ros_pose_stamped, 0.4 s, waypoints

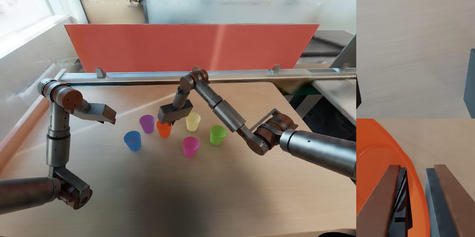R 661 18 90, 18 22 -96, 46 -88 -11, 6. L 619 299 155, 39 -15 -91, -18 -98 9, 46. Base. Head 0 47. Camera 153 1 678, 67 -3 -74, -2 -100 2
right_pose: {position: {x: 0.6614, y: 0.0183, z: 0.0904}, orientation: {x: -0.963, y: -0.230, z: -0.115, w: 0.086}}
right_gripper: {position: 0.0060}
left_pose: {position: {x: 0.6189, y: 0.2994, z: 0.1552}, orientation: {x: 0.974, y: -0.080, z: 0.205, w: 0.062}}
left_gripper: {position: 0.0460}
base: {forward: 0.0000, left: 0.0000, turn_left: 0.000}
head: {pan: 0.000, tilt: 0.820}

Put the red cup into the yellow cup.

right_pose: {position: {x: 0.6650, y: 0.0058, z: 0.1396}, orientation: {x: -0.963, y: -0.230, z: -0.115, w: 0.086}}
right_gripper: {position: 0.0000}
left_pose: {position: {x: 0.6192, y: 0.3001, z: 0.1557}, orientation: {x: 0.974, y: -0.079, z: 0.204, w: 0.060}}
left_gripper: {position: 0.0448}
